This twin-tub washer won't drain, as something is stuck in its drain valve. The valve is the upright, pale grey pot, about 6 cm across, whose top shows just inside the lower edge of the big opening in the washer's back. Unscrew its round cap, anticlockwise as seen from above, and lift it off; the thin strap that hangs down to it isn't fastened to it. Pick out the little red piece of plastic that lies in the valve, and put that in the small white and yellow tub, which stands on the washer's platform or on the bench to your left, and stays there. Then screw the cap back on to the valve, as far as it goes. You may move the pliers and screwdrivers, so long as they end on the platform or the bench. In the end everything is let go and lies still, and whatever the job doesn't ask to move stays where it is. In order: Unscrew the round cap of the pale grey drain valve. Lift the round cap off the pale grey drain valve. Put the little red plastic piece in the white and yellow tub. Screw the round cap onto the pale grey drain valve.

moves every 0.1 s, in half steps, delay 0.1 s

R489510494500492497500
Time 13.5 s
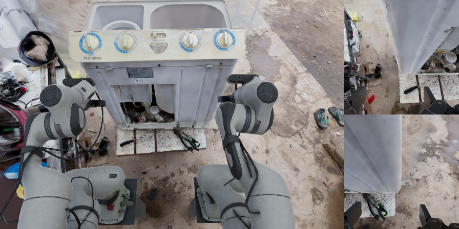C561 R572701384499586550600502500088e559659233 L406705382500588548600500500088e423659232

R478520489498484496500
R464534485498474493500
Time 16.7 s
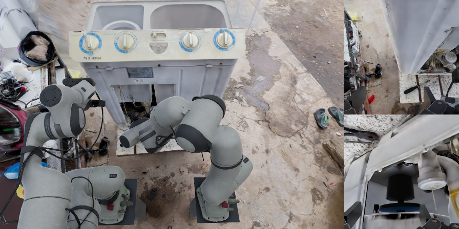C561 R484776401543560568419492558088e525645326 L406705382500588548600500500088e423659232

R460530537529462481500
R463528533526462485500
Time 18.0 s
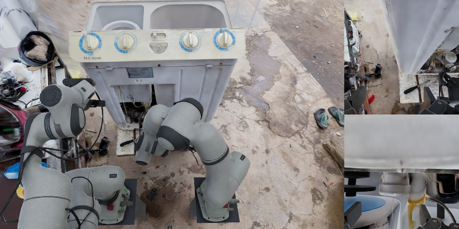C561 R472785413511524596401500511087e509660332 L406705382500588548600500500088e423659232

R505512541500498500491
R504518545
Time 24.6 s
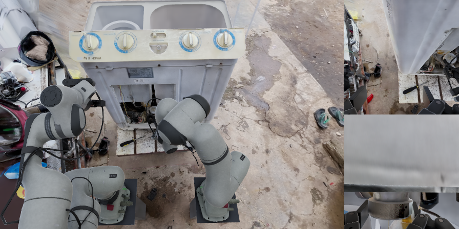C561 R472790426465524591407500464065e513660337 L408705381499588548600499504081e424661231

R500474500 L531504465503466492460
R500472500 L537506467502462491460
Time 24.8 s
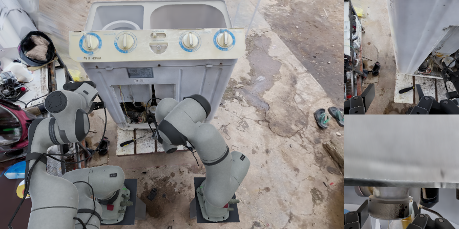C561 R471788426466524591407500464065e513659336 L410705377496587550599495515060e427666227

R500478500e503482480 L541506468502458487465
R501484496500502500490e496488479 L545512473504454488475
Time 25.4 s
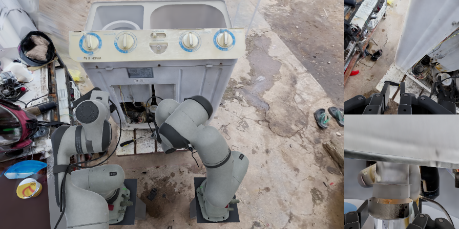C561 R472784424469525592405500468065e514656332 L424708369484586548578481560020e440680221

R499490444500514500490 L551534495506452485500
R513492442497512498490 L552540504508452486500
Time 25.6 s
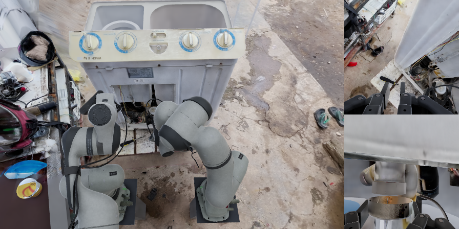C561 R472784419473525593404500472065e514654330 L429712369480586547564475572020e443683221

R522494447492508497490 L551542508509452484500
R536496452487506498490 L551548515510452483500
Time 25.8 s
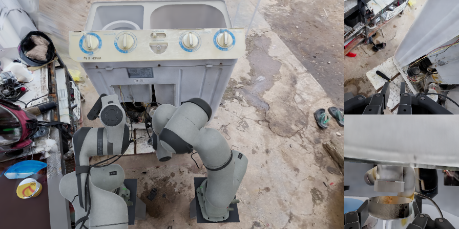C561 R473784413477527594403500476065e514652327 L434716369476586546549470582020e447685222

R540496453482504497490 L549550521510454480500
R543500452481504496490 L549556531510456477500e538478526
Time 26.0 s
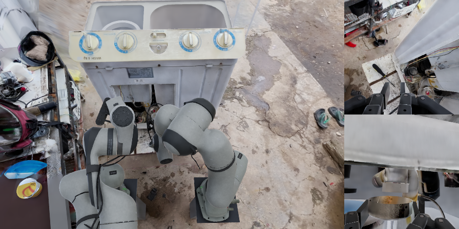C561 R477784408479532592402500478065e517649324 L439721370474586545531463588020e451686223

R550500453481502496490 L548560536510458477500
R557502457481502496490 L545564541509460474500
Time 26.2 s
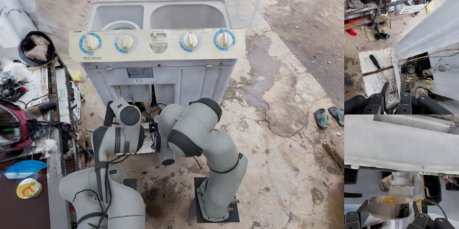C561 R480784405480537591402500479065e520646323 L443725372474586544517459590020e453685225

R559502461480502497490 L543564542510460473500
R563502469480502497490 L540564547510460470500
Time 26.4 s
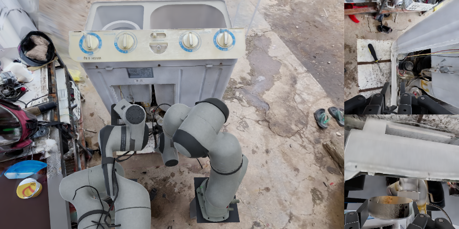C561 R488785399483546587402500480065e526642320 L449734377477587543495455589020e458681229

R564502471481502496490 L541566548510462470500
R568500476481502496490 L536566552509464467500e550470560
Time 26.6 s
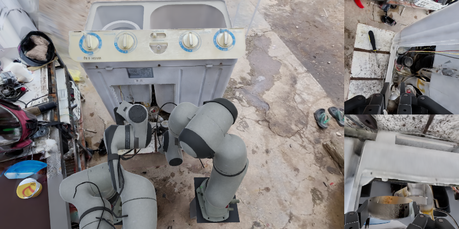C561 R494786395484552584402500482065e531640319 L453740382480588543476453585020e463678234

R567500477481502496490 L533566552509466467500e549470564
R567498487482504497490 L531564553508468466500
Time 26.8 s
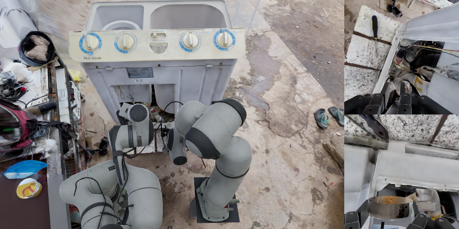C561 R501786393486558580401500483065e536637317 L456747387485589544459454579020e467674240

R566498492482504497490 L532562551508468466500
R561498495484502498490 L529560551506468465500
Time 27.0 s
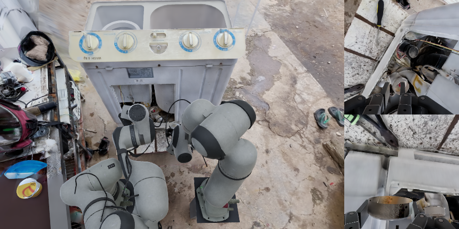C561 R509786392489564576401501485065e541636316 L459753392491589545444458572020e472670247

R558498499484504498490 L525558551507468468500
R550496500487502498490 L525554551507470468500
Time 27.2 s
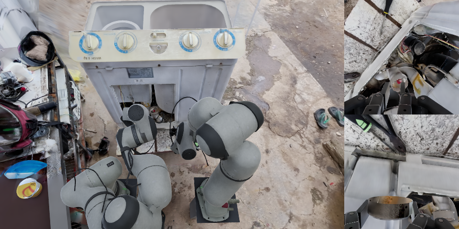C561 R513786391490567573401501486065e545635315 L462758395496589545434463566020e474667253

R540496500488500499490 L523552550505472469500
R522496501494500501490 L523550547505476469500
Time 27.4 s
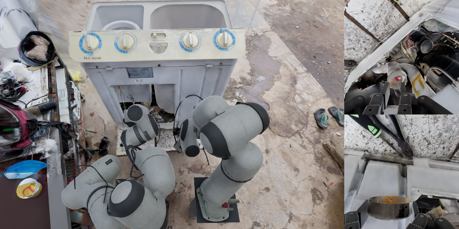C561 R520786391492572569401501487065e548634315 L464765402502588548421473554020e478663265

R507498500 L520548550505476469500
R494498498 L520544547507478470500
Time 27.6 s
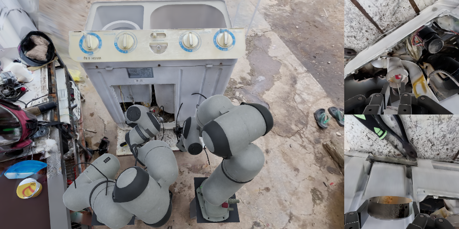C561 R522786391492573568401501488065e550634314 L466770406508587549413482546020e481663273

L517542545507482473500
L516538542508486476500
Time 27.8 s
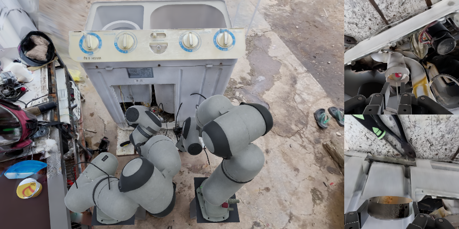C561 R522786391492573568401501487065e550634314 L468774411513584552408490538020e484665279

L512534541508486479500
L509518524506492489500
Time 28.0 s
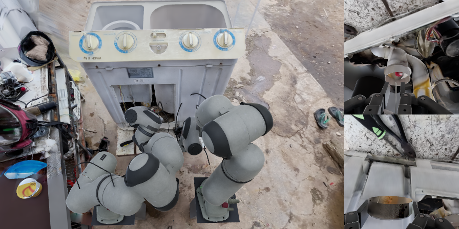C561 R522786391492573568401501487065e550634314 L469778415517582555406498533020e487668283

L504506508
L502498497
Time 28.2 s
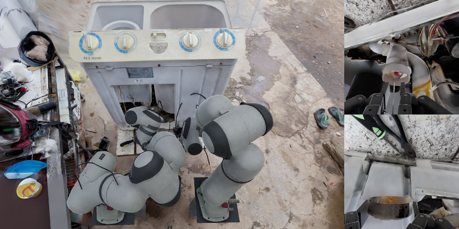C561 R522786391492573568401501487065e550634314 L470779417518580557405499531020e489671286

hold
hold
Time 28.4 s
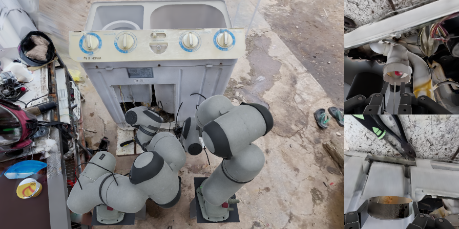C561 R522786391492573568401501487065e550634314 L470779417518580557405499531020e489670285

hold
hold
hold
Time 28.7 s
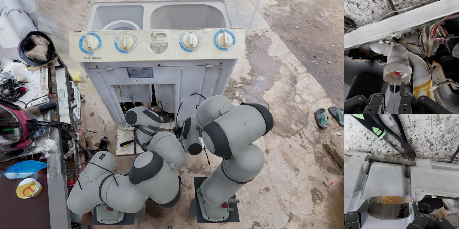C561 R522786391492573568401501487065e550634314 L470779417518580557405500531020e489671286

hold
L501510508
L502520517
L504530525
L504532528
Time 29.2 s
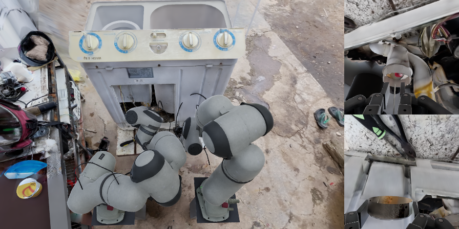C561 R522786391492573568401501487065e550634314 L470781419518580557405500531020e490672287

L506530522
L507526520
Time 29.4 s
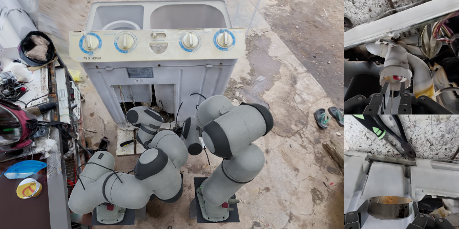C561 R522786391492573568401501487065e550634314 L471784421518580557405500531020e492675290

L506524519
L504522518
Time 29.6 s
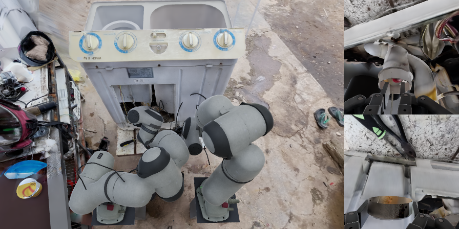C561 R522786391492573568401501487065e550634314 L471786422518580557405500531020e493677291

L502518514
L503516512
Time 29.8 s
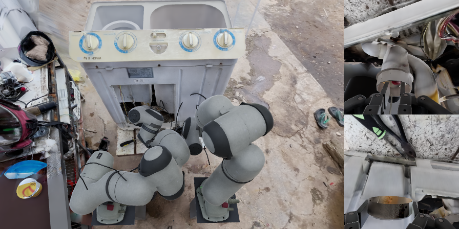C561 R522786391492573568401501487065e550634314 L472789424518580557405500531020e494679293

L501512508
L501508506
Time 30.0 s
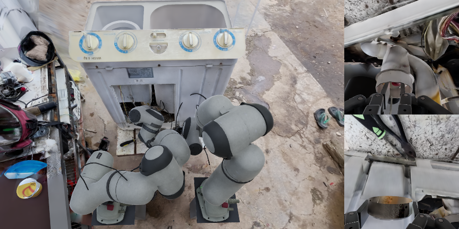C561 R522786391492573568401501487065e550634314 L472790425518580557405500531020e494680294

L500504503
L502504501
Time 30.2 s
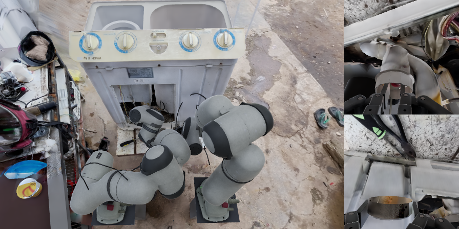C561 R522786391492573568401501487065e550634314 L472790425518580557405500531020e495681294

L502508504
L502510507
L501510508
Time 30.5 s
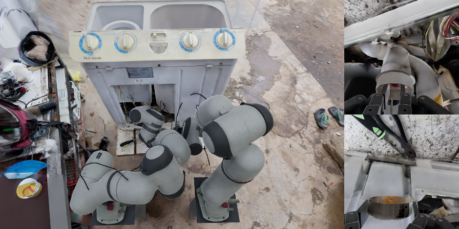C561 R522786391492573568401501487065e550634314 L473790425518580557405500531020e495681294

L500508507
L499506504502502501480
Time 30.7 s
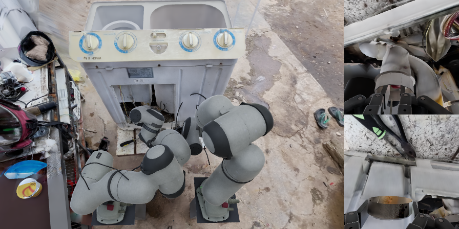C561 R522786391492573568401501487065e550634314 L473791426518580557405500531020e495682295

L500504503502504501480
L500504503502504501482
